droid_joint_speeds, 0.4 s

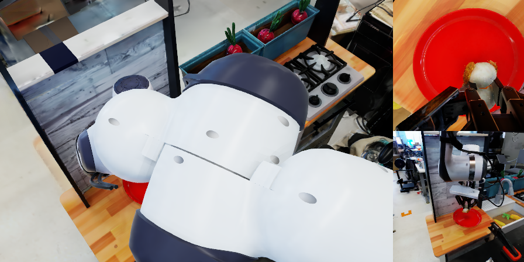R joints 40 61 -29 -101 52 150 22, 604 100 182, 4 -1 -100, 70 71 2, 25. Camera 154 282 1038, 45 -34 -83, -61 -80 0

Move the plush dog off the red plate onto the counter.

[0.07, -0.06, 0.05, -0.08, -0.03, 0.05, -0.13, 1.00]
